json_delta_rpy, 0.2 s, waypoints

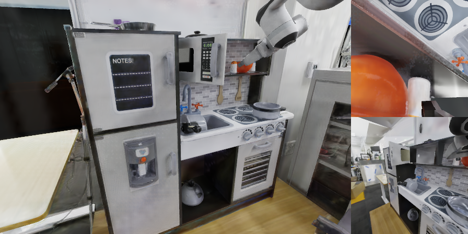R 724 -434 254, 76 30 -57, -46 87 -16, 28. Camera 120 332 290, 81 -49 -33, -52 -85 -3

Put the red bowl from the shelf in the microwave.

{"arm": {"position": {"x": -2.5, "y": 0.1, "z": 3.1}, "rotation": {"roll": 0.1, "pitch": 0.1, "yaw": 0.3}, "grip": 0.39}}
